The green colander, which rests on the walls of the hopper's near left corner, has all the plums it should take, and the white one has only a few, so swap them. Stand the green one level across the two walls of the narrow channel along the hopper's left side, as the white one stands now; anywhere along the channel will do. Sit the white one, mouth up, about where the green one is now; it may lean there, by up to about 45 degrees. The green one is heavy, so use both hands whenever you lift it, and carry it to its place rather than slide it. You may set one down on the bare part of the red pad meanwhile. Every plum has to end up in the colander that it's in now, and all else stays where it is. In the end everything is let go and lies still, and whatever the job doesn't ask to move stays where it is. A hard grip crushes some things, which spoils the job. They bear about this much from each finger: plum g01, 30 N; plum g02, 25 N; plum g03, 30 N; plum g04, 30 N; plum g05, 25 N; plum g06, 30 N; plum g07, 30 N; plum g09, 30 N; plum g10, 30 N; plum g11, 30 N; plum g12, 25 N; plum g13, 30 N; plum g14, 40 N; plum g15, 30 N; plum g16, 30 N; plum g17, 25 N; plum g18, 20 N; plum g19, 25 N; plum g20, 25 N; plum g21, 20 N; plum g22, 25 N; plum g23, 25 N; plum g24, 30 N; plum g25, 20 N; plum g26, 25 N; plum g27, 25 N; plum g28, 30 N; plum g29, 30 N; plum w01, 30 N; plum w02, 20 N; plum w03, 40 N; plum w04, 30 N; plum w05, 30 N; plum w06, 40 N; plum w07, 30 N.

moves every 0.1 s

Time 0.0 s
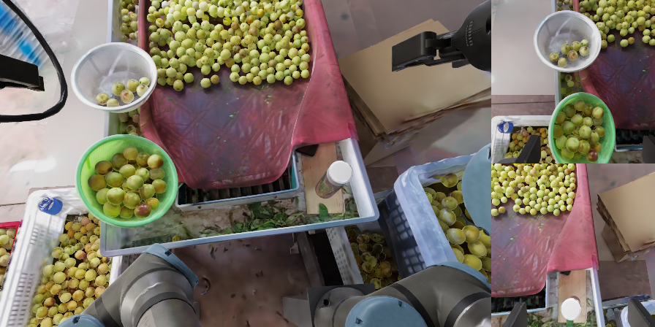C566 R567586332496587548600500508088 L414589321499588547600497507088

R492504505499500501460
R485508509498500501460
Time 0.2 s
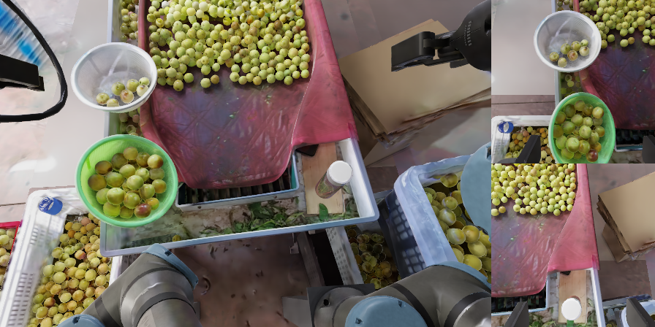C566 R566587333496588548600501508077 L414589321499588547600497507088

R470517519497499502460
R461522524496499502467
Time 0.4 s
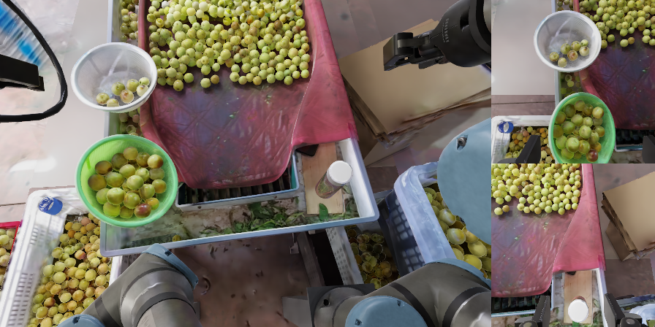C566 R561589336494588546600502509048 L414589321499588547600497507088

R449529532495498503484
R444531535494499504491
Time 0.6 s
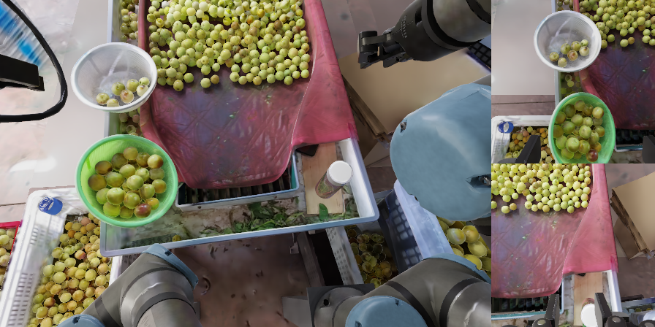C566 R551595341492590543599504510035 L414589321499588547600497507088

R441533537494498504500
R441533537494499504500
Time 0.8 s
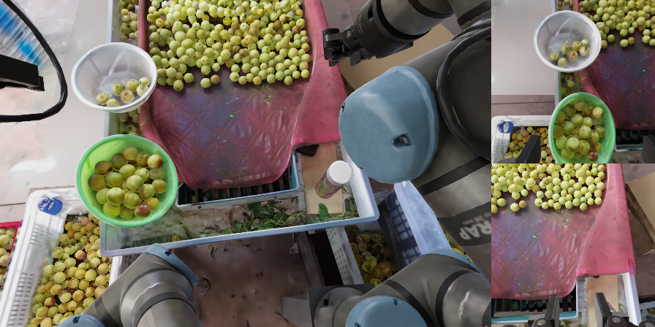C566 R541601348490591540599507511035 L414589321499588547600497507088

R440531537494498504500
R440532537494499504500
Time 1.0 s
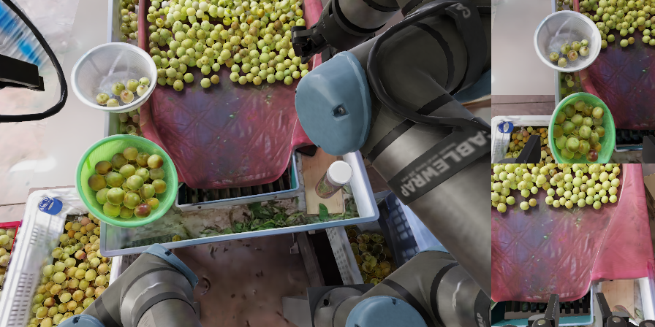C566 R530606354487592536599509511035 L414589321499588547600497507088

R440532537494498504500
R440532537494498504500
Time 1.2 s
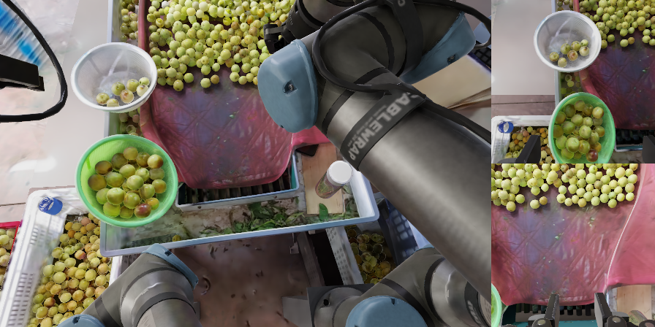C566 R519612360485593532599512512035 L414589321499588547600497507088

R440532537494498504500
R440532537494499504500
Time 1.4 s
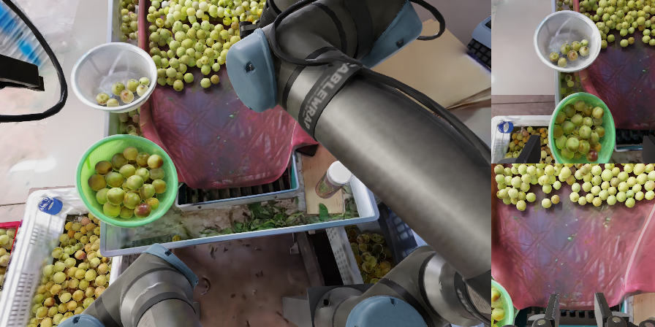C566 R508618367482594528598515513035 L414589321499588547600497507088

R441533537494499504500
R441532537494498504500
